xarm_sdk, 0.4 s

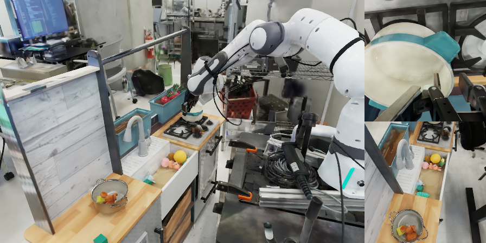R 667 -466 90, 33 -14 -93, 26 96 -5, 31. Camera 256 766 715, 30 -83 -47, -94 -33 0
arm.set_servo_cartesian([666.7, -465.7, 89.5, -176.9, 20.7, 166.0])
arm.set_gripper_position(296)

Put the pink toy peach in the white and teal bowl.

arm.set_servo_cartesian([651.9, -439.6, 143.5, -175.3, 20.3, 166.6])
arm.set_gripper_position(561)
